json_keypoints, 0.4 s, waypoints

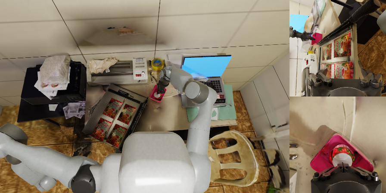R 582 -127 46, -5 20 -98, -96 -28 -1, 0. L 155 341 128, 62 -59 -52, -49 22 -84, 88. Camera 41 -11 1234, 40 -1 -92, -1 -100 1
{"right": {"points": [587.6, -150.6, 163.5, 591.1, -123.9, 46.2, 571.9, -129.5, 46.0]}, "left": {"points": [80.3, 411.7, 190.0, 128.2, 353.2, 82.1, 181.7, 329.3, 173.3]}}

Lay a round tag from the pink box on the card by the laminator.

{"right": {"points": [587.9, -150.1, 155.6, 591.4, -123.2, 38.3, 572.2, -128.8, 38.1]}, "left": {"points": [80.3, 411.7, 189.9, 128.0, 353.3, 81.9, 181.8, 329.3, 173.6]}}
